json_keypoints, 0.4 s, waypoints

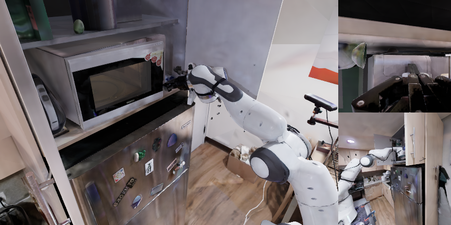R 842 -301 41, 93 18 -33, -19 98 0, 0. Camera 252 540 512, 46 -72 -52, -84 -54 0
{"arm": {"points": [730.3, -321.7, 80.9, 843.4, -310.4, 41.3, 839.6, -290.7, 41.2]}}

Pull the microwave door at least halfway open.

{"arm": {"points": [714.5, -326.5, 107.9, 824.4, -298.9, 67.2, 817.9, -280.0, 67.2]}}
